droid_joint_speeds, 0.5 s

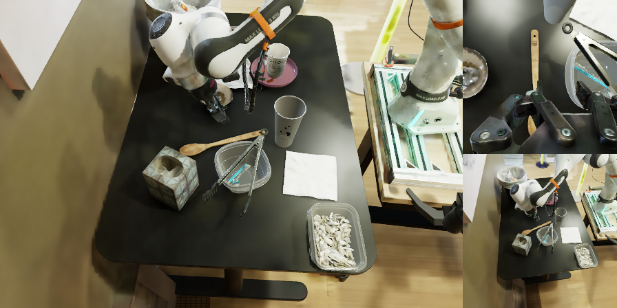R joints 9 43 9 -80 -8 100 -4, 598 159 187, -38 -14 -92, -39 92 2, 51. Camera 493 859 964, 6 -58 -81, -99 -12 1

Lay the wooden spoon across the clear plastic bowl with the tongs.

[0.03, 0.42, -0.04, 0.48, -0.01, -0.06, -0.05, 0.43]
